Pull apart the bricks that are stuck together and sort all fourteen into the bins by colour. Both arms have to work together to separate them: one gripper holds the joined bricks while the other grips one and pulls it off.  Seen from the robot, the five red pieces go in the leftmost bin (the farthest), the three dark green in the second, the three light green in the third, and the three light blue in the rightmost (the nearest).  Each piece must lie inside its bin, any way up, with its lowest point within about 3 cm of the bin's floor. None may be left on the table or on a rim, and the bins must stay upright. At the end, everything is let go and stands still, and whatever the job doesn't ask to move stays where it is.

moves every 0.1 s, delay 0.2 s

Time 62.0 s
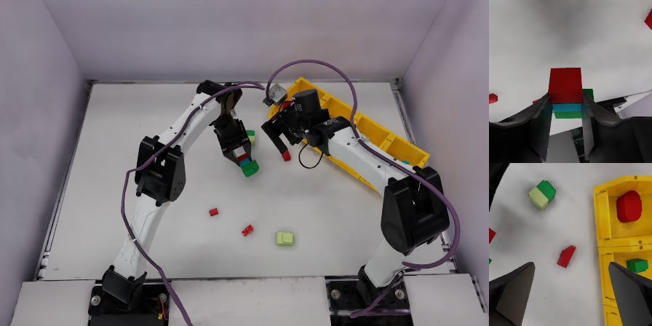C559 R531697395456564563568479570081 L505719380536593490587471539031

R483496457507503500500 L512485506493478494490
R483505468504504500500 L510485505497486495490
R483514477501504499500 L507485504499491495490
R481516493501504499500 L505485502501495496490
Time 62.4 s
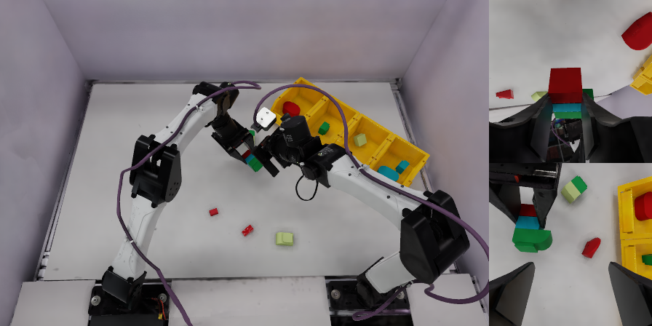C559 R522696378453559565565473571081 L509718382541591492571473565031

R479514504501504500500 L504485501501496496490
R482517512500504499500 L504485501502497496490
R486513516501504499500 L504486501502498496490
R490505516502505500500 L503486501502498497490
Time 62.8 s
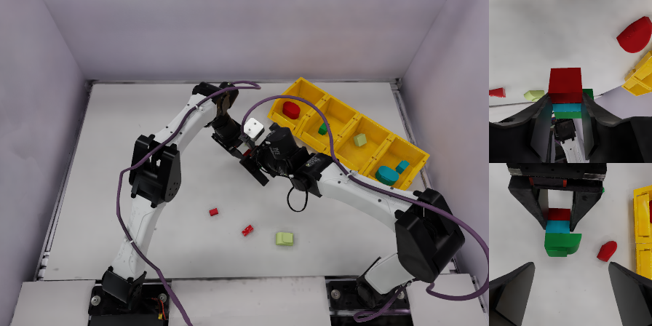C559 R516702376454562564564473572081 L510717383542590492569474567031

R493502514502505500500 L503486501502498497490
R496502511502505499500 L503486501502498497490
R498503509502505498500 L503487501502498497490
R500502506502504499500 L503486501502499497490
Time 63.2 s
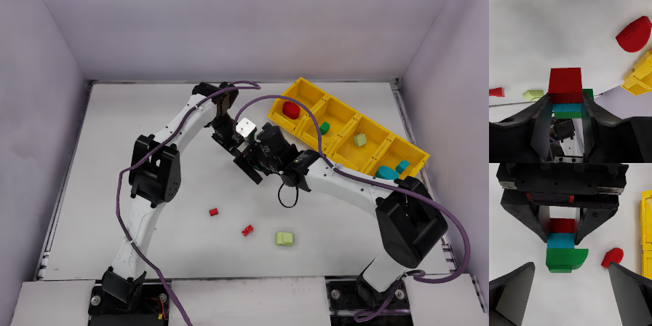C559 R514705380456563564564472572081 L510717383542590492569473568031

R500499504502504499500 L503486501502499497490
R500497503502503500500 L503486501502499497490
R499497502502503500500 L503486501502499497490
R500497503502503500500 L503486501502499497490
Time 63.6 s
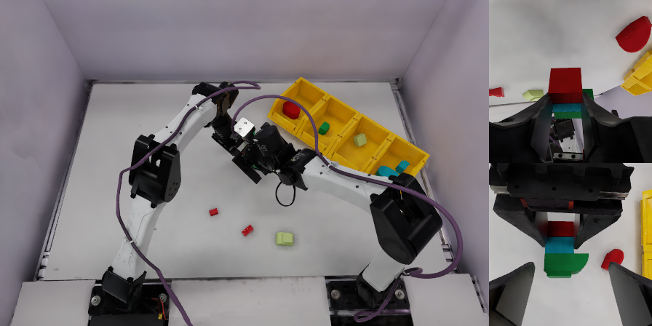C559 R514706380457563564564471571081 L510717383543590492569473568031

R499497503502503500500 L503487501502499497490
R499497502502503500500 L502488501502499497490
R499497502502503500500 L502492501
R499497502502503500500 L501498501
R499496503502503500500 L501502501
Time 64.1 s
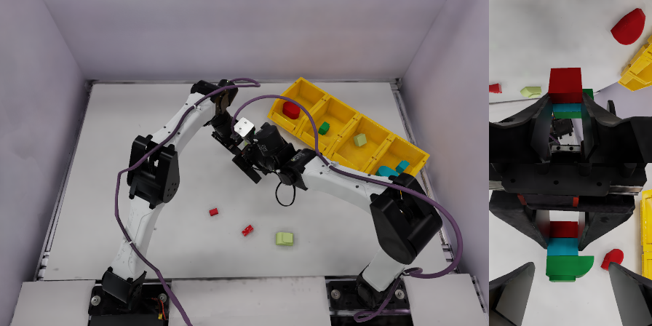C559 R514706380457563564564471571081 L510713383545589494568470567031

R499497503502503500500 L501503501
R500497503502503500500 L501503501
R499498502 L500503501
L500503501
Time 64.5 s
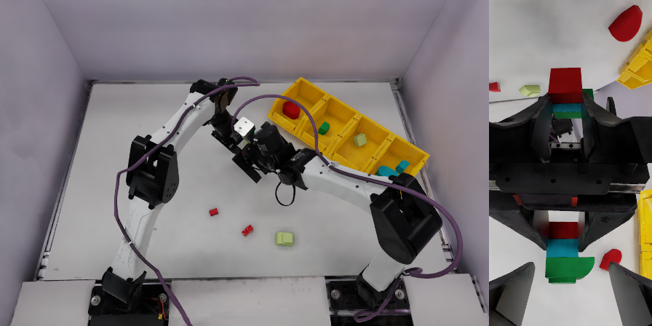C559 R514706381458563565565471570081 L510713383545589494567470568031

L500503501
R499498501 L500503500
R499498500 L500503500
R498499500 L501503500
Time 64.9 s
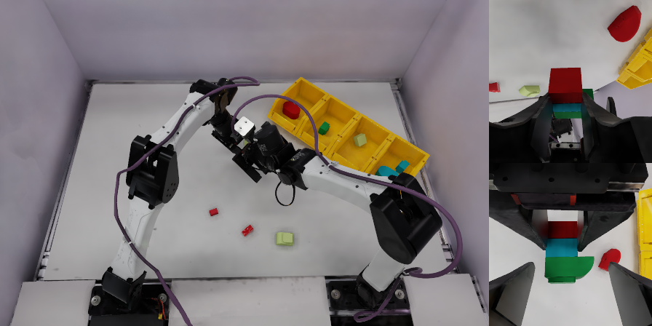C559 R514706381458563566565470570081 L510713383545589495567470568031

R498499500 L500503500
R498499500 L500503500
R498499500 L500503500
L500503500
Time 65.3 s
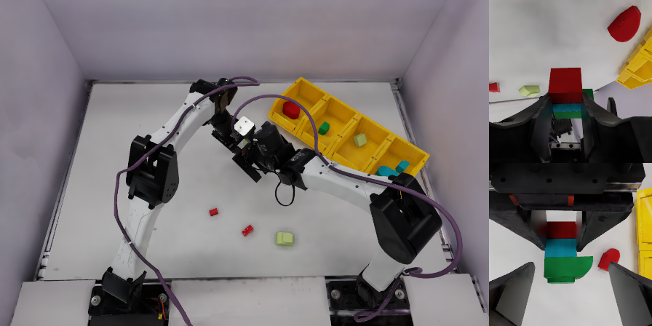C559 R514706381459563566566470569081 L510713383545589495567470568031

L500503500
L500503500
L500503499
L500503499
L500502499
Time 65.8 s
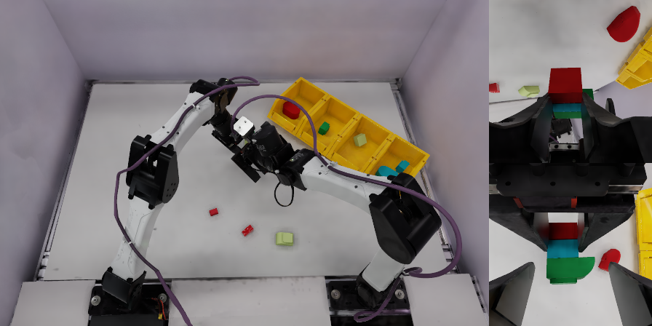C559 R514706381459562567566470569081 L511713383545589495567470568031

hold
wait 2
R499500499
R499500499500500500460
R500500499500500500460
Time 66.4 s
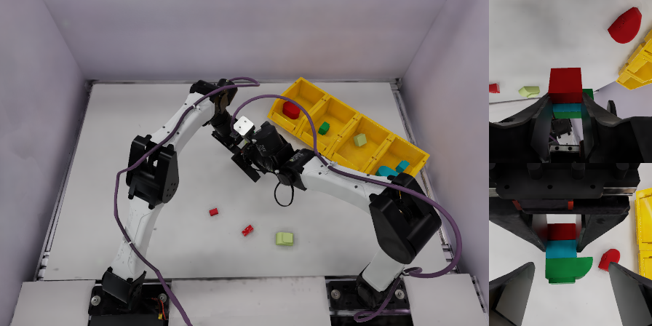C559 R514705381459562567566470568081 L510713383545589495567470568031

R500500500500500500460
R501500500500500500460
R501500500500500500460
R501500500500500500460
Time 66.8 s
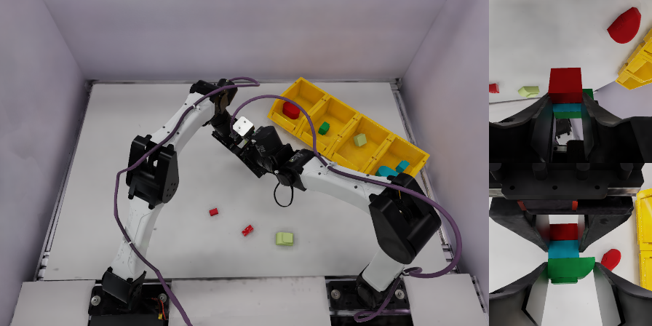C559 R513705381459562567566470568047 L511713383546589495567470568031

R506498493
R511495487
R524491480
R536487473
R549488483497501497490 L497502502
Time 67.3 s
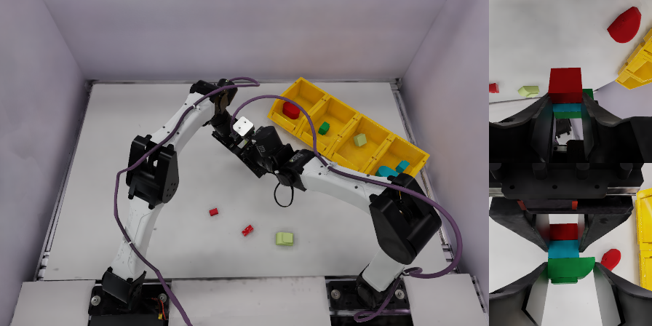C559 R514705380459561567566470568047 L511713382547588493566469568031

R555491497495501495490 L496503503502499503490
R564502521490503488490 L489506498502499508490
R568512533485503483490 L481509494502499514490
R565510542481502481490 L467514486504499524490
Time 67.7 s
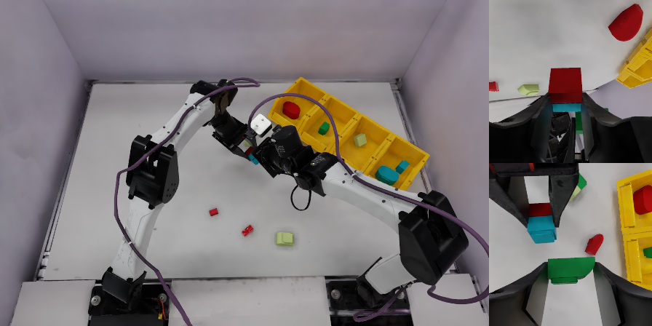C559 R528699380463561570570469565047 L510714382545589493567471568031

R564512544479501482490 L456518480506500533490
R565515539475501483490 L451526477506500537490
R566517535473500485490 L454531478507502538490
R560516528472500488490 L467536485505502528490
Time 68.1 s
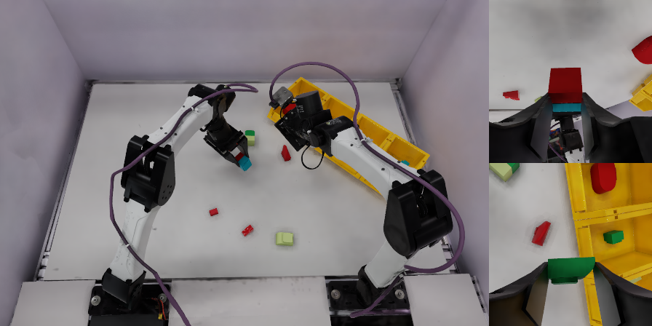C559 R547697401479574565571466561047 L499720378523597497571486569031

R556516522473499491490 L477537493504501518490
R545516509474498493490 L487529503504499510490
R536514500476498496490 L494520507505499505490
R526513491479497497490 L499510509505499503490
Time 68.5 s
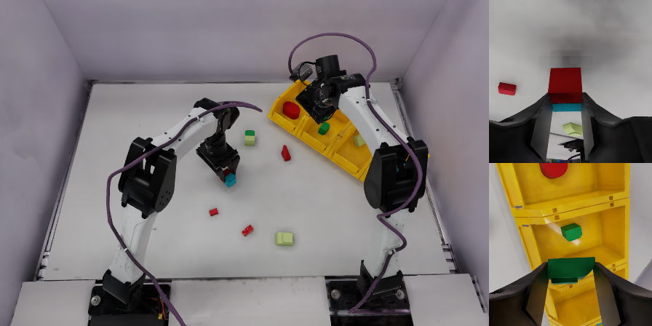C559 R564698419490584553572469563047 L490731371501600497575501566031

R520511486482497499490 L499508506503499502490
R513511481485497500490 L499504504502499502490
R509509480488498500490 L499504503
R506508481490498501490 L499504501
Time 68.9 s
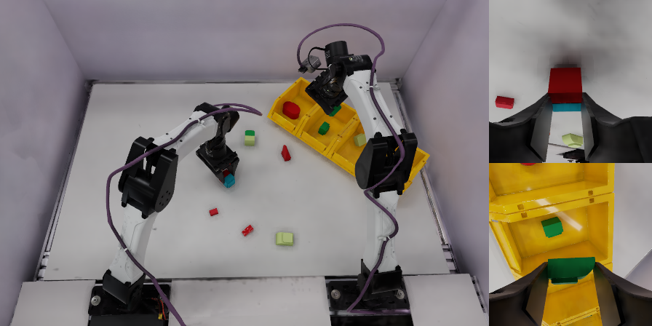C559 R569699423493590544571474565047 L491732373501600500575499567031

R504506485492498501490 L498504501
R504506487493498501490 L498504501
R504505488493498501490 L498504501
R504506488493498501490 L498504501
